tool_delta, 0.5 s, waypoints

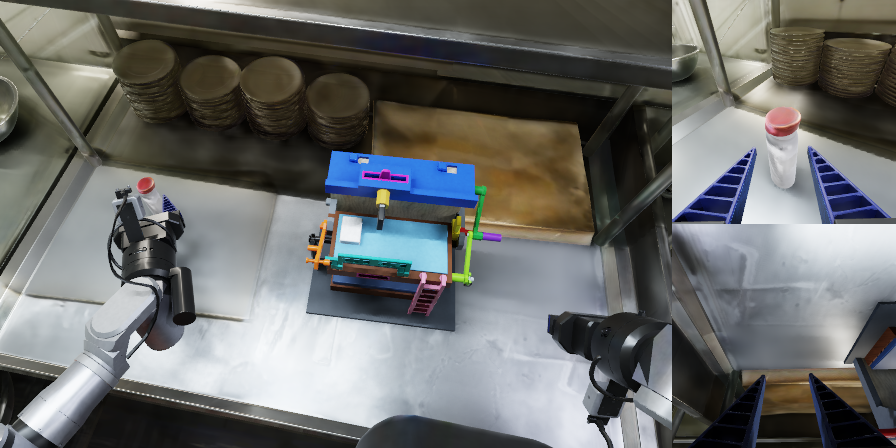R 369 718 246, 5 90 44, -99 1 11, 46. L -370 774 511, -28 21 94, 96 -1 29, 53. Camera 851, 0 86 51, 100 0 0

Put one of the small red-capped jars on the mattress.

R500500500500500500499 L478500525500500500501
